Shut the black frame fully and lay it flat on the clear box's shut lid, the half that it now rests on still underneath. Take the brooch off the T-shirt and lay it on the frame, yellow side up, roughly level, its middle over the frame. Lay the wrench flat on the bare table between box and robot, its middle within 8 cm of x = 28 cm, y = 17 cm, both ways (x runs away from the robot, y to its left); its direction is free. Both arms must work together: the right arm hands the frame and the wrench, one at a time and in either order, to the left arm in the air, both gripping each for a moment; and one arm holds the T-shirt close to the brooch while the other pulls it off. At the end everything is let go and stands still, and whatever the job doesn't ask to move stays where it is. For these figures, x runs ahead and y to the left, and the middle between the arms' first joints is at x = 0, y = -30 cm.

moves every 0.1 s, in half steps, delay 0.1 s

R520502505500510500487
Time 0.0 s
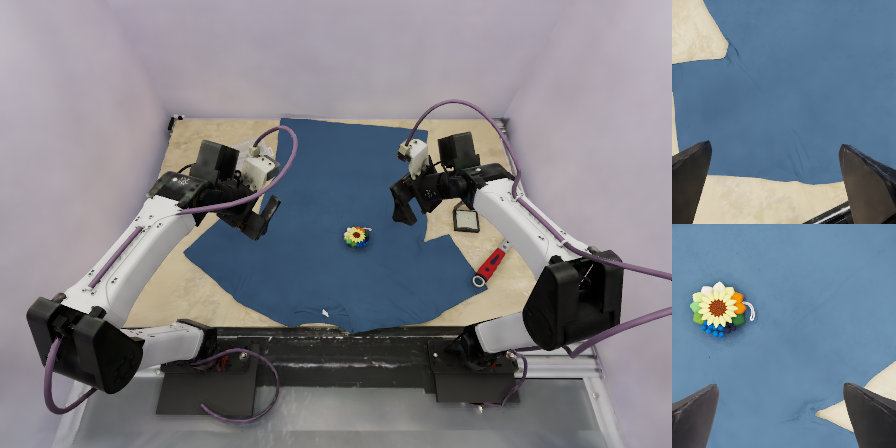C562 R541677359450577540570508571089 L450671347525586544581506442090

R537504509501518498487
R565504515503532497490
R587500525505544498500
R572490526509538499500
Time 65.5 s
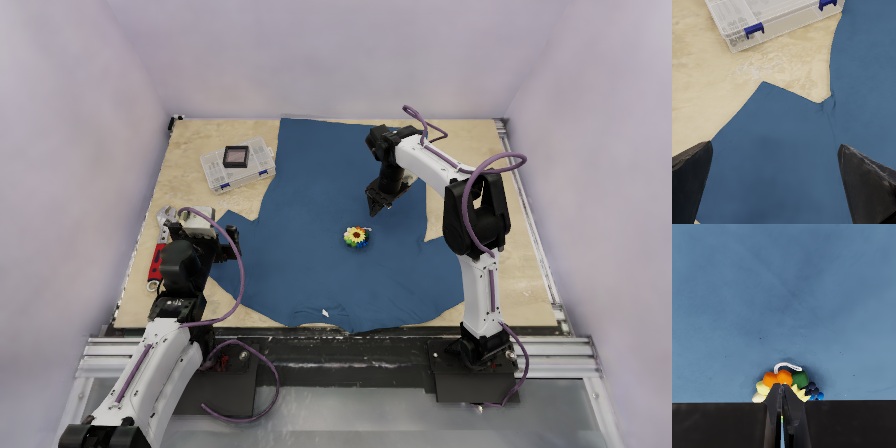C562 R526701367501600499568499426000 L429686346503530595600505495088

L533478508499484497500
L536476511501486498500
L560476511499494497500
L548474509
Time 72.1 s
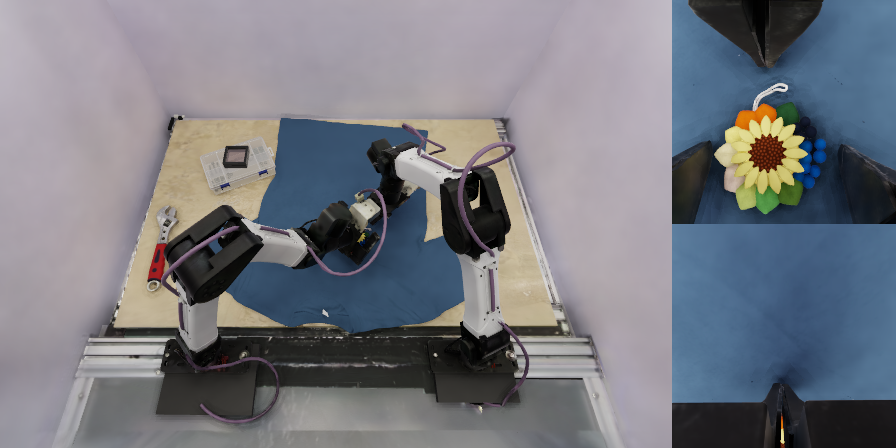C562 R527712367500600501567501426000 L516710354561559553566500425088

R504506495 L502496507
R504506495 L500496506
R503506497 L499498504
R503506497 L499498504
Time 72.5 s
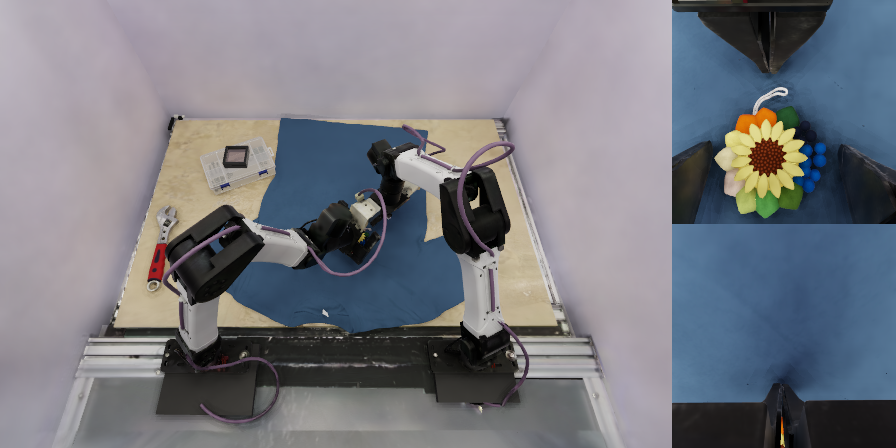C562 R527713366500600500568500426000 L516710355562558554566500425088

R503506497 L496502501
R501506496 L496504499
R501506496 L494506498
R501506496 L495506496
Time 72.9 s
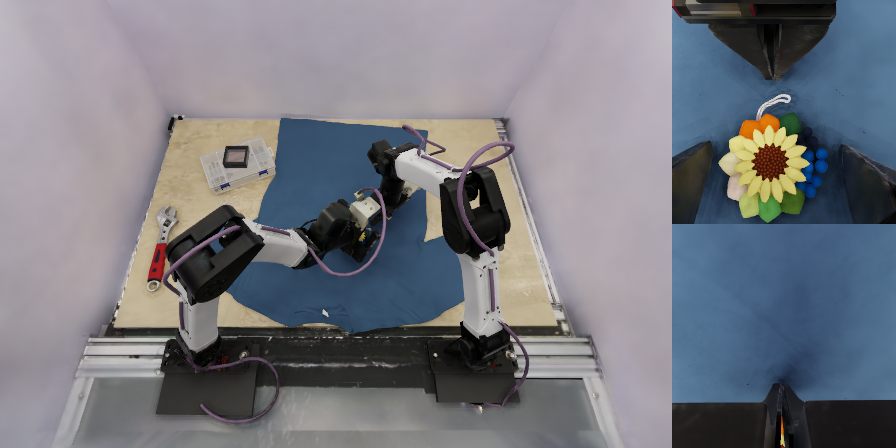C562 R527713366500600499568500426000 L517709356562556555567500425088

R501506496 L495506496
R501506496 L495506496
R501506496 L495506496
R503506497 L497504497
R503504497 L499504497
R501506496
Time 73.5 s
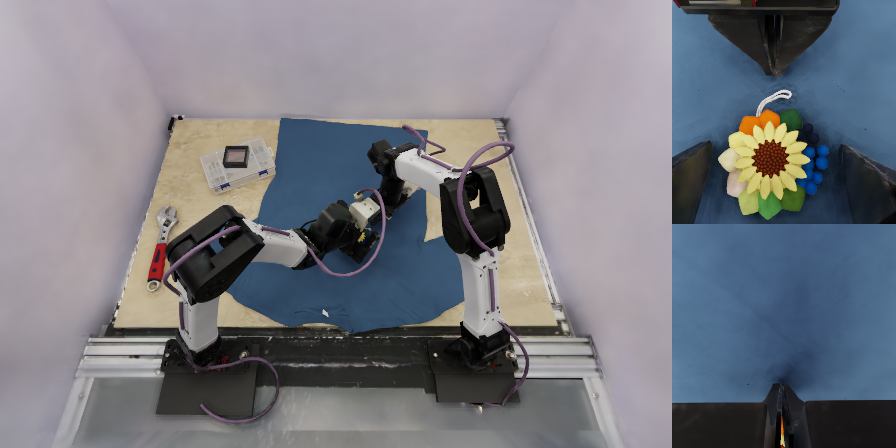C562 R527713366500600499568500426000 L516709355561557555567500426088

R501506496
R501506496 L500500500499500502460
R501504496 L500500500499500502460
R503506497 L500500500499500502460
R501506496 L501502496497502501460
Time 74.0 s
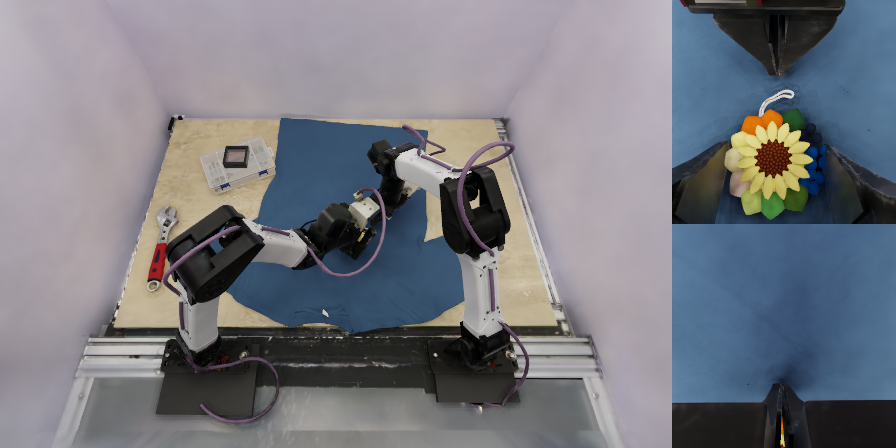C562 R527713366500600499568500426000 L516709356561557556568500426065

R501506496 L501500496498504499460
R503506497 L501500496498502499460
R501506496
R501504496
R501506496
R503506497
R501506496
R501506496
R501506496
R501506496
R501506496 L499492497
R501506496 L498484495
R501504496 L494468494
R503504497 L488450492
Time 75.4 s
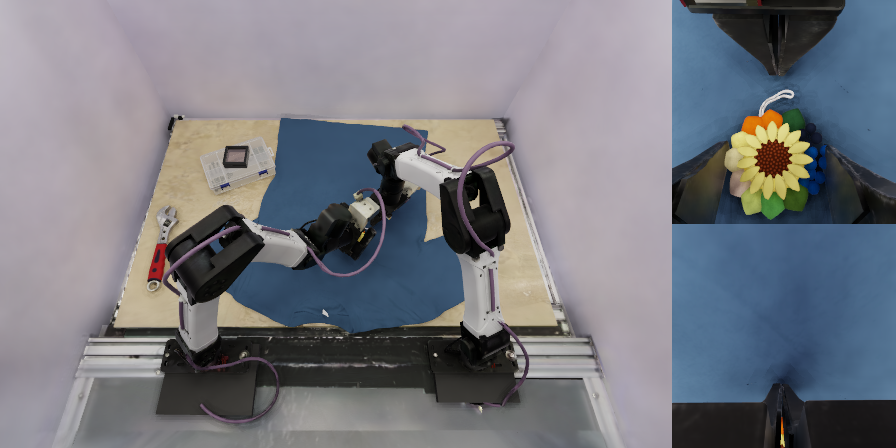C562 R527713366500600499568500426000 L516709356560557556567500426065

R503506497 L474428497
R503506497 L461408509
R503506499 L459406519506498496490
R503504499 L442418532505494498490
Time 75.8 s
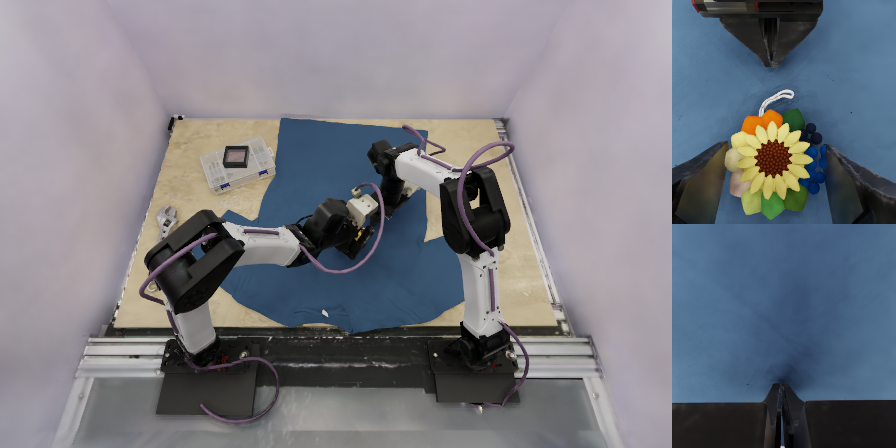C562 R527713366499600499568500426000 L513701353561559553566498425065

R503504497 L431434537506492502490
R503506497 L426438539506492502490
R503506497 L422444546508488503490
R503506497 L420450552508484501490
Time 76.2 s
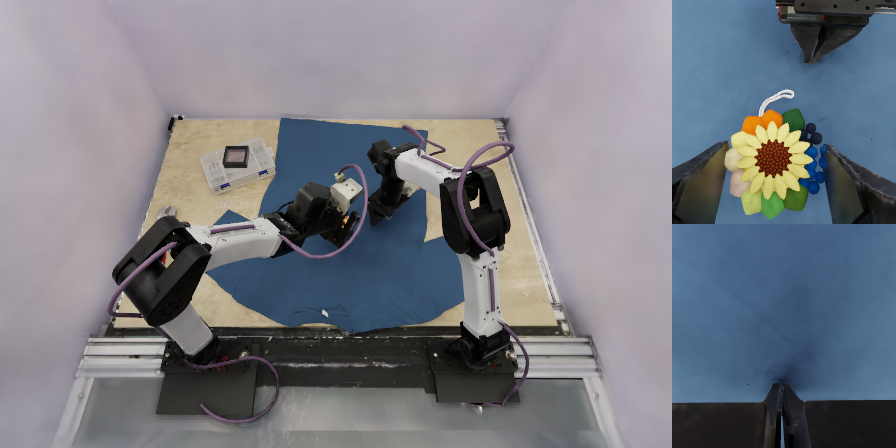C562 R527713366499600499568500426000 L503693357559559555570497428065

R503506497 L419460554508480501490
R503504497 L417468555508478501490
R503506497 L414470556508476501490
R503504497 L414470556509476499490
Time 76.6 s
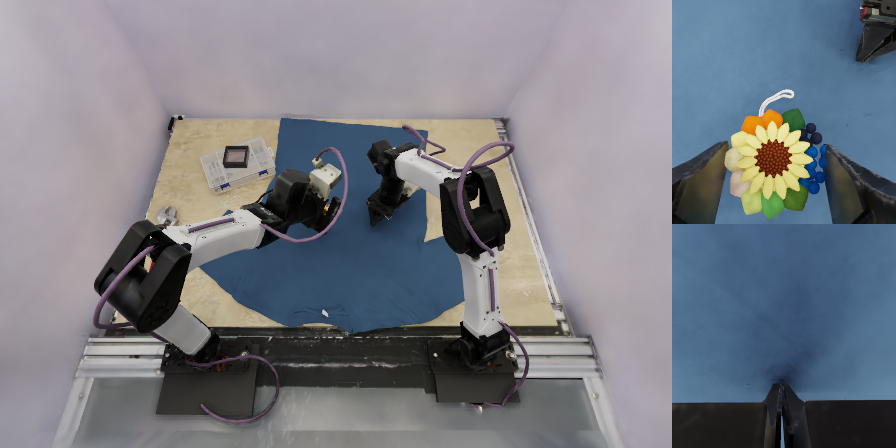C562 R527713366499600499568500426000 L491690364553560560577497436065

R503494497 L412472556510476501490
R503486497 L412472556510476501490
R503476497 L413472554510476501490
R505462491499502497540 L412470556510474501490
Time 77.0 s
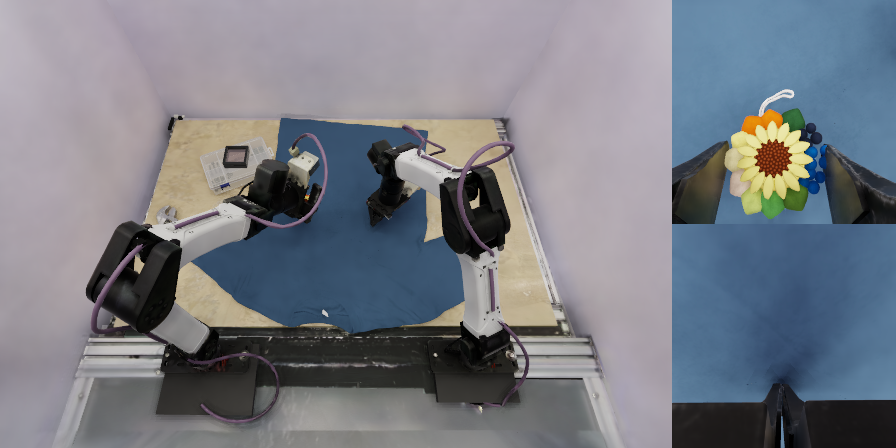C562 R527713366499600499568500426000 L480689371545560566584497445065

R509446486499502497540 L411468557510474501490
R511434481499502497540 L415464561513474500490
R511426483504500499540 L413458564513474500490
R509420486508500503540 L414456569515472501490
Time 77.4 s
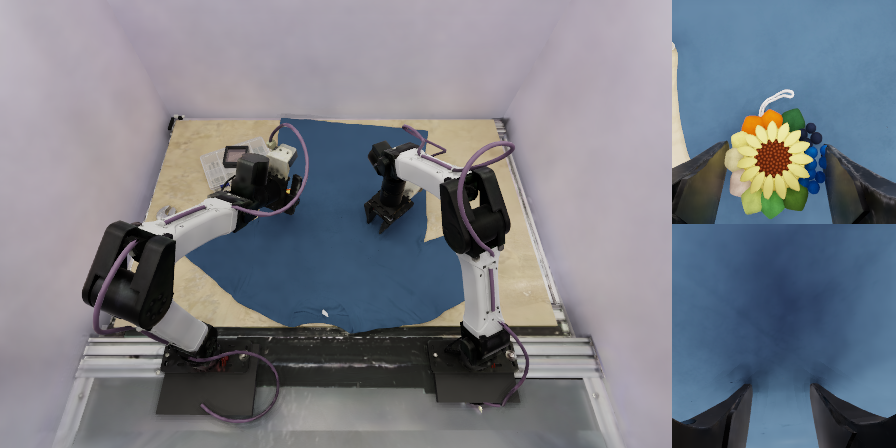C562 R528713363501600495568496427041 L467690376536562570590497457065

R510414489511500504534 L413458571515472501490
R508422490509502503512 L411466570512472502490
R508432490508502503506 L410474568509472503490
R505442491508500503500 L408476567508470503490
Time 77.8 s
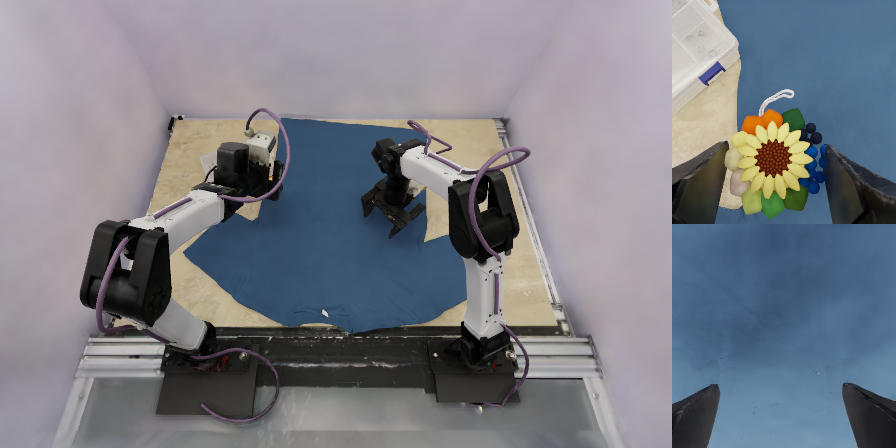C562 R530707361501600496568496426088 L453686385526560576595497469065

R503448492508500503500 L406476566508470503490
R501448496508500503500 L406474566508470503490
R499448502509500503500 L408476562507470505490
R499450504509500503500 L427478548507476505490
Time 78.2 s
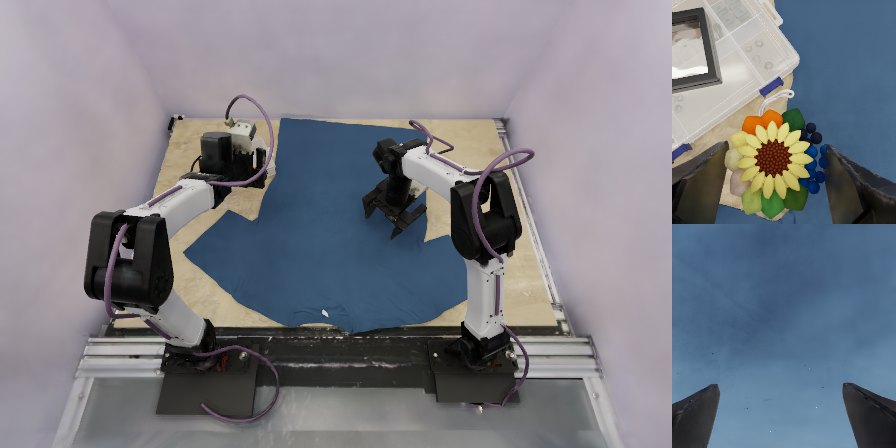C562 R531706360502600494568495426088 L443685391518560578598497479065

R499450504511500504500 L436480543507478505490
R498450506511500504500 L443480539507480505490
R498454506509500503500 L443480541507480505490
R499468504506500502500 L443480539507480505490
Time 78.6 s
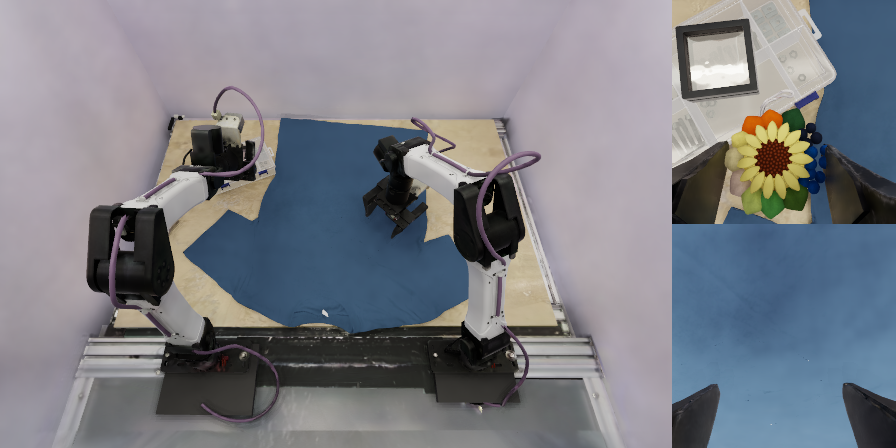C562 R531703360501600497568497426088 L435685397511560579599498487065

R499486502 L448480532508480503490
R498498506 L456480527508484503490
R495498507 L461480526507484505490
R495498509 L460480528509486505490
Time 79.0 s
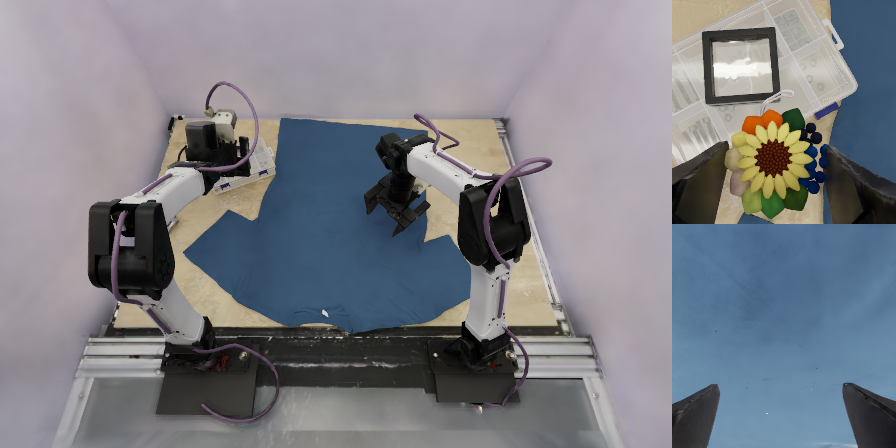C562 R531700359500600497568498426088 L431685399508560579600497492065

R495500509 L459480530509484505490
R496502505 L456480529509484505490
R499504502 L458478529509484505490
R499506502 L465478528509486503490
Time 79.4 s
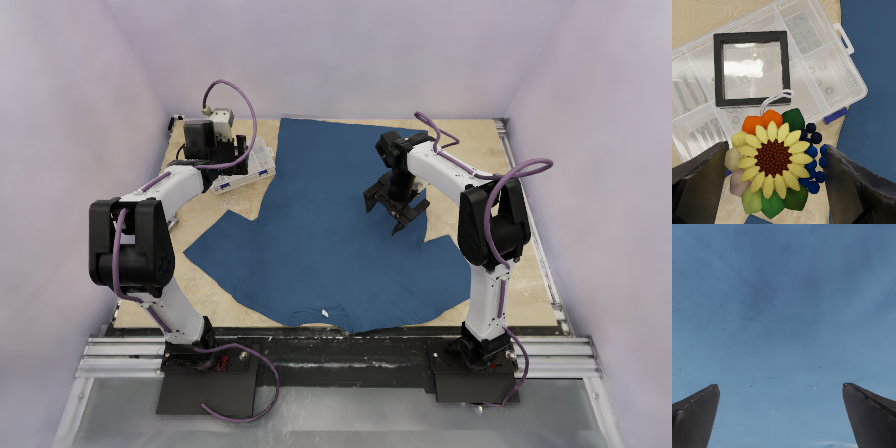C562 R531699360500600499568499426088 L429685400506561579600498494065

R499506502 L470478523509488503490
R499506502 L472482520507490505490
R497506501 L474480520509490505490
R499504502 L474480520509490505490
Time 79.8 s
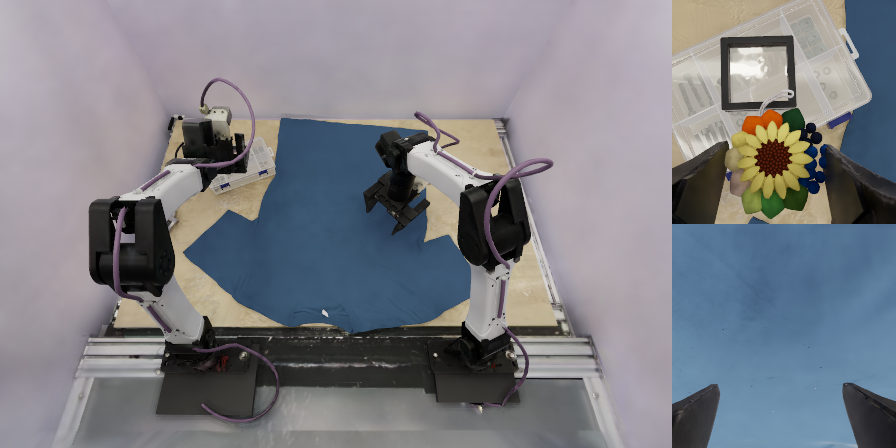C562 R531699360500600499568499426088 L428684401505560580600498496065

R499504502 L477482517507492505490
R500504500 L484486515508494503490
R500506500 L492488510506498502490
R500504500 L497494508
